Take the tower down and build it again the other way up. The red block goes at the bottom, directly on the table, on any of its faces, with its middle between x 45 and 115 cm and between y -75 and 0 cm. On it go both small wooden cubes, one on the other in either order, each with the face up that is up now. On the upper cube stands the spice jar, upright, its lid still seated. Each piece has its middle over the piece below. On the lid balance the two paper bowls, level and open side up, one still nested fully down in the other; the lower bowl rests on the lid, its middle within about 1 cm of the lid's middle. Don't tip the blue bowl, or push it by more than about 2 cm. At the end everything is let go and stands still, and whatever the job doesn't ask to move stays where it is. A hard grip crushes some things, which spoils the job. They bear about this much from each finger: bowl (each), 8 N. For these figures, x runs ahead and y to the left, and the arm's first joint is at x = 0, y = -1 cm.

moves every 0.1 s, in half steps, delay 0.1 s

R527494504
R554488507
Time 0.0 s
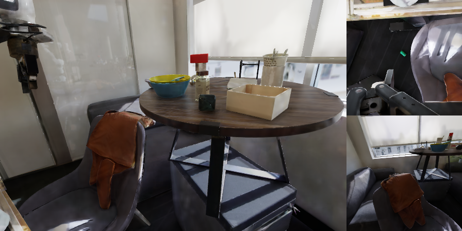C522 R379530389508594468422525557089e343450297

R582482509
R601478515502502501500
R608474519
R581480520500502500500
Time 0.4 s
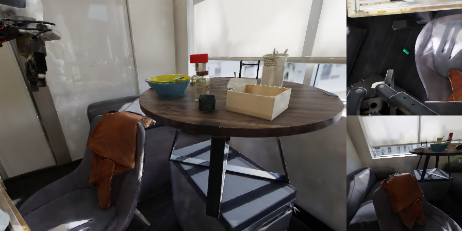C522 R389528388508595468422526558089e344449299

R581478520503508497500
R585476521505514494500
R596472520508520493500
R578476516507518494500
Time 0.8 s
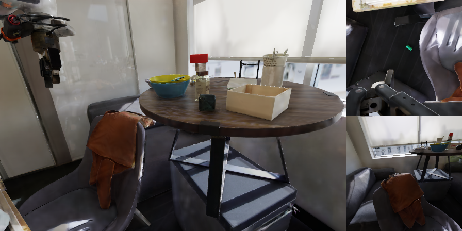C522 R400526390507595470426525562089e346447303

R582476518507520494500
R587476518508522493500
R599474519509526491500
R580478517506522492500
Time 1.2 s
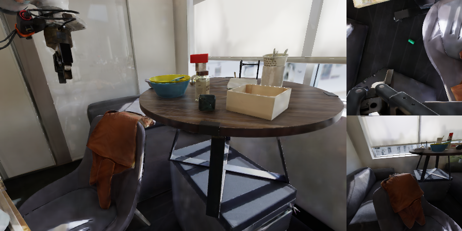C522 R413523392507596474434524571089e348446307

R583478516506522492500
R588476518506524492500
R599474519507526490500
R580478517506520492500
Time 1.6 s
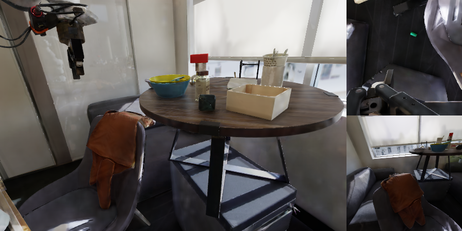C522 R422521393507597476441524577089e350445311

R585478517506522492500
R589476517506524492500
R602472518509526491500
R583476516506520492500
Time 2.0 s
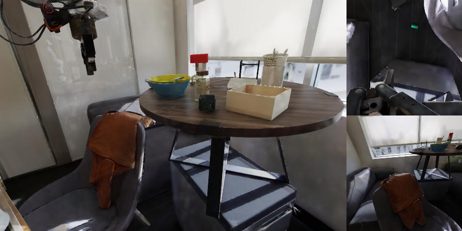C522 R433518394508597479451522584089e354444315

R587476516506522492500
R591476517506524492500
R602472518507526490500
R584478514505522494500
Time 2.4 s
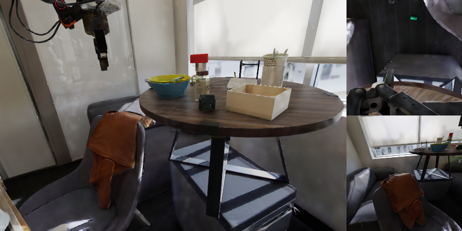C522 R446515396509598482462520590089e359443320

R588478514505522494500
R594476516506524492500
R604472517507526490500
R585476512506520492500
